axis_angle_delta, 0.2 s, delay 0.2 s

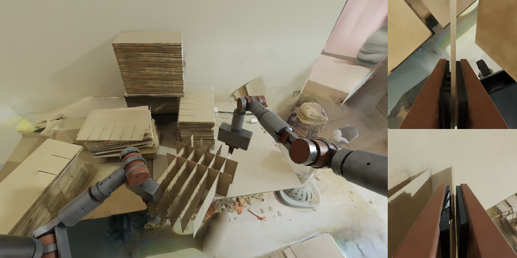R 734 -188 177, 0 -1 -100, -47 -88 1, 3. L 483 185 180, 0 0 -100, -48 -88 0, 4. Base. Camera 155 -1 897, 71 0 -70, 0 -100 0

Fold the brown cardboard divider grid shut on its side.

right position: -0.4 -2.4 1.4; rotation: 0.01 0.08 -1.00 4.0; gripper: 0.0
left position: 0.9 -0.1 1.5; rotation: -0.04 0.08 -1.00 4.1; gripper: 0.0
base: 0.0 0.0 0.1
